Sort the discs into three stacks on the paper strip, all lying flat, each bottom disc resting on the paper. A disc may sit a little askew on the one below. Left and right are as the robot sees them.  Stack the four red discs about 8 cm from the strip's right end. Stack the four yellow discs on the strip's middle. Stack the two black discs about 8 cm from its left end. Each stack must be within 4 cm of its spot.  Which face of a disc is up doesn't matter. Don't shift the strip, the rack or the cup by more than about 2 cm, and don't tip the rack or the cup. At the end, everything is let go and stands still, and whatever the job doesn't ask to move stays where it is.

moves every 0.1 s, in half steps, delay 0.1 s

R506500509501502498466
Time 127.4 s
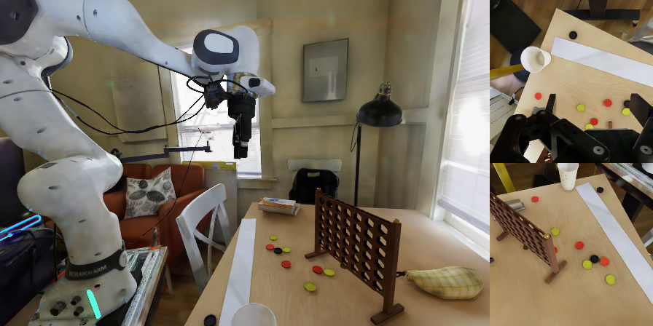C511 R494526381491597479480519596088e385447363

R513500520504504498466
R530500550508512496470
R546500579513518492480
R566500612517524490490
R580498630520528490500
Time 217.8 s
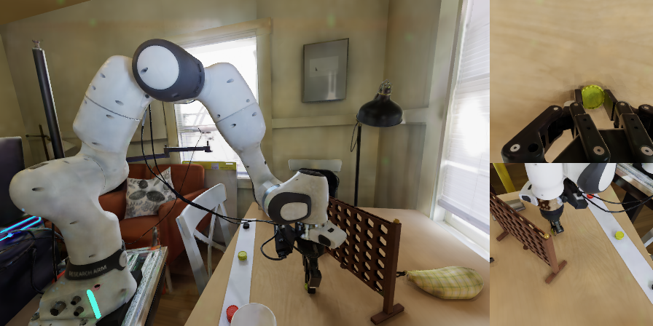C511 R541623377500600500509500600031e462474363

R500490500502500501469
R500480500
R492458507
R483440512
R448436533
R417440550
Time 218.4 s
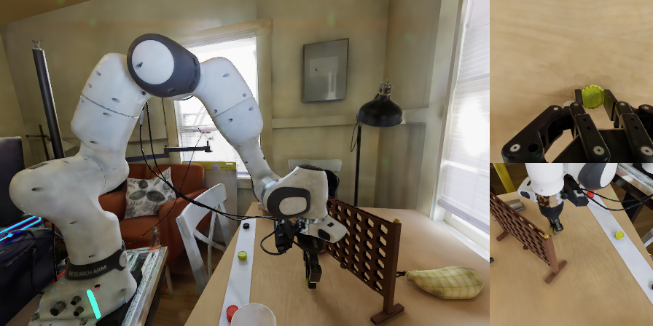C511 R541618378501600500509500600031e459471364

R374458578
R345474596
R330486613
R325490616
R337490608
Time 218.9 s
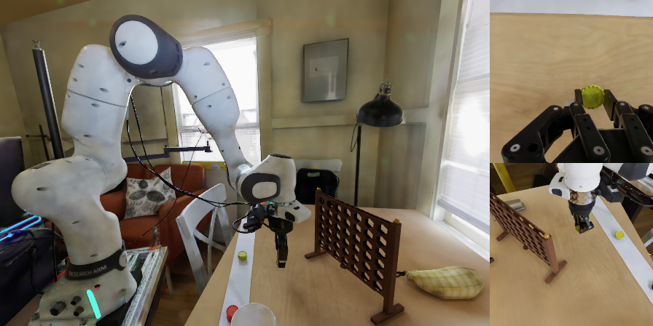C511 R519613395498600501507499600031e448461369

R350488597
R381490576498504496490
R406494562498504496490
R443504540
R469512524
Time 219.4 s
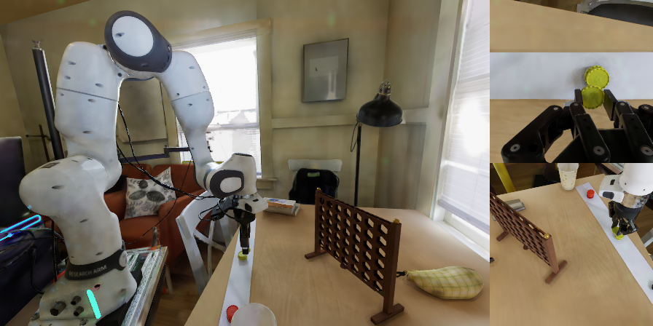C511 R491613413498600501508499600031e438456376

R490518513
R504522505
R509524504
R510524507
R510522510
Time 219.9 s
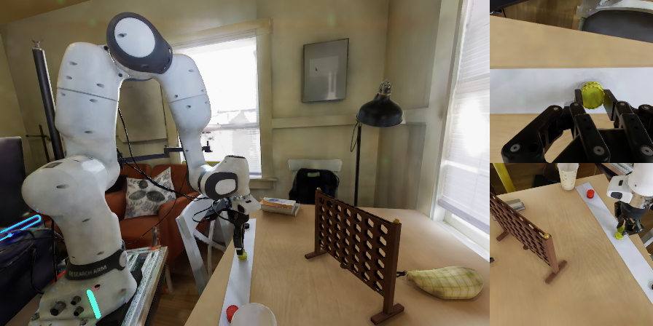C511 R488615413499600501509500600031e437456377

R512520511
R512514511
R513512512
R513510512
R514510511
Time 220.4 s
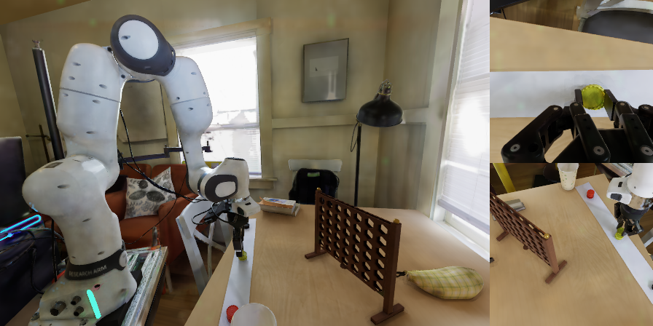C511 R488617413499600501509500600031e439457378

R514510511
R511508508
R508506506
R505502504
hold
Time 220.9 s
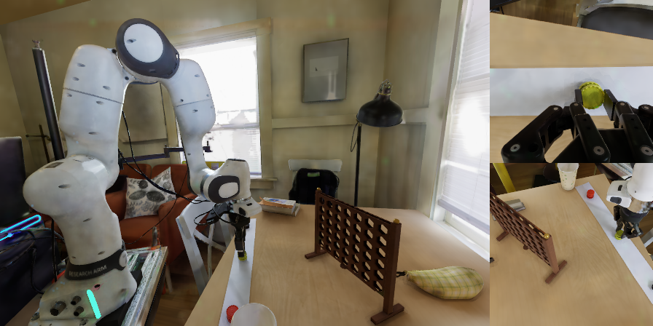C511 R490618414499600500509500600031e441458378

hold
hold
hold
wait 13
R497498498500500500540
R497498498500500500540
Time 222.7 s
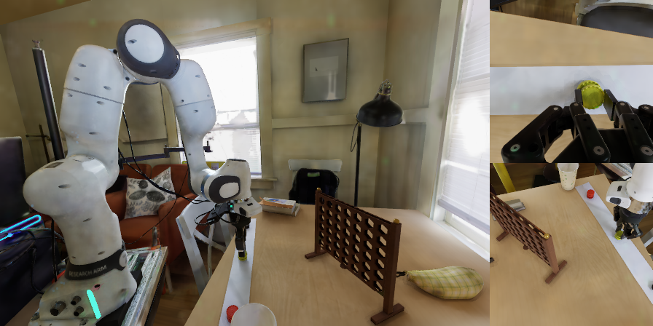C511 R490618414499600500509500600031e441458378

R497498498500500500540
R498496499500500500540
R501484498500500500538
R501472498500500500529
R503434502500500500519
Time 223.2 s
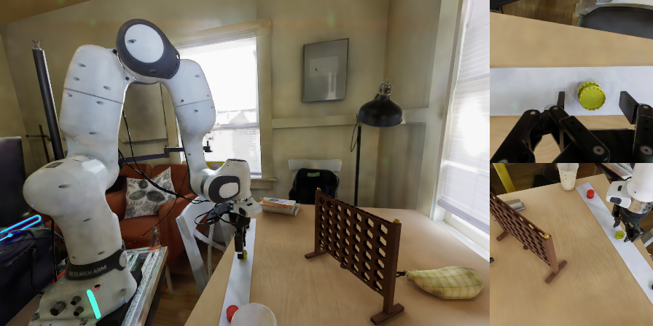C511 R490618414499600500509500600073e439457378

R504402501500500500510
R512364507
R517336508
R522328511
R527326518
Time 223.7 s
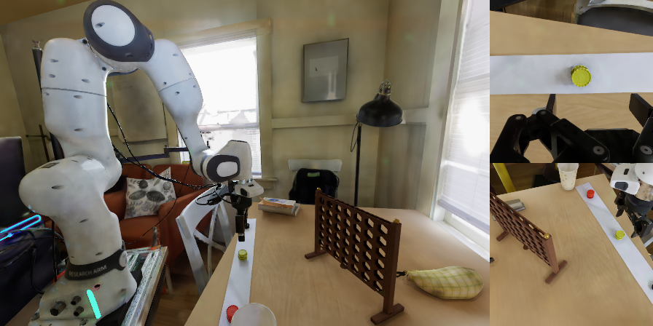C511 R493596416500600499510501599088e423450374

R526350519
R523374520
R517414518
R512442517505496504500
R508470516504496505500
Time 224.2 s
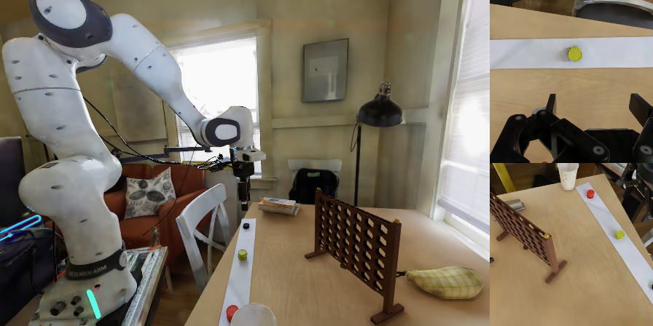C511 R496574418502600498510502599088e407446371

R504486515505496506500
R504494515505496506500
R504496515506498505500
R506496515505498504500
R506496515505498504500
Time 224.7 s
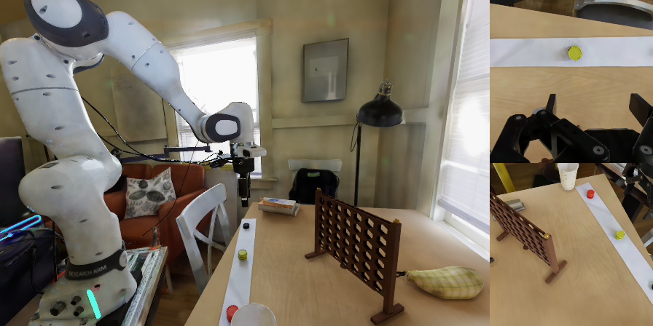C511 R496572418502600498510502600088e405446371

R506496512505498504500
R506500509
R505502504
R504504501
R502506501
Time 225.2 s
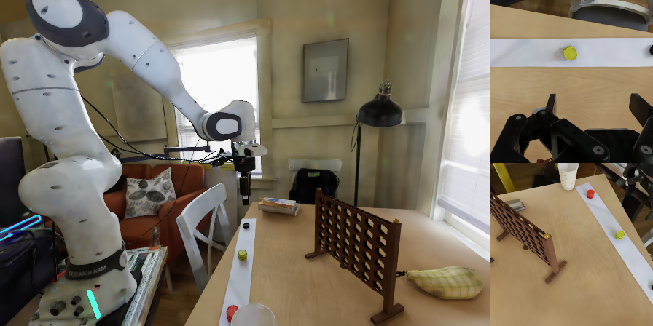C511 R497571420500600500509500600088e406446371

hold
hold
hold
hold
hold
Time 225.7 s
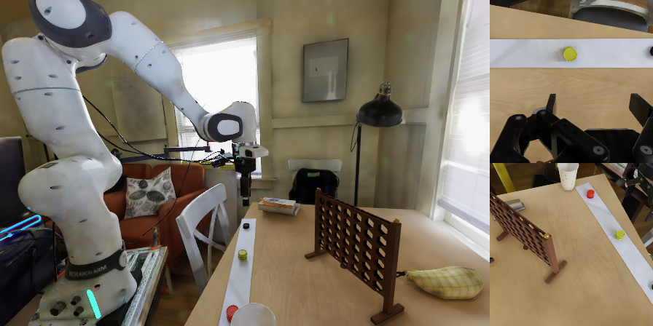C511 R497572420499600500509500600088e407446371

hold
hold
hold
hold
hold
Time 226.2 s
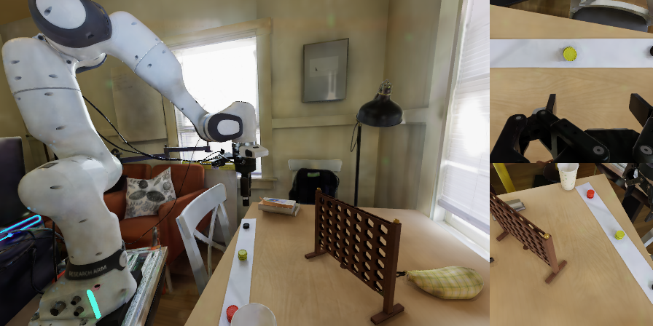C511 R497572420499600500509500600088e407446371

hold
hold
hold
hold
hold
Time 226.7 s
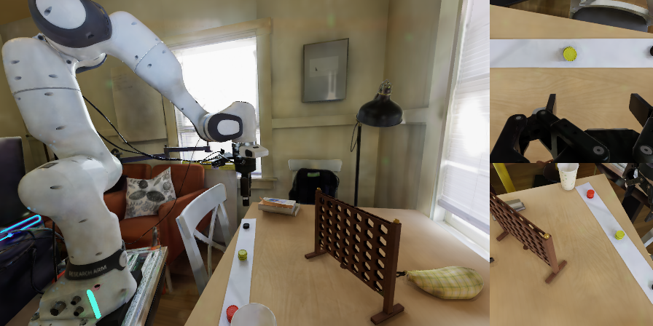C511 R497572420499600500509500600088e407446371

done
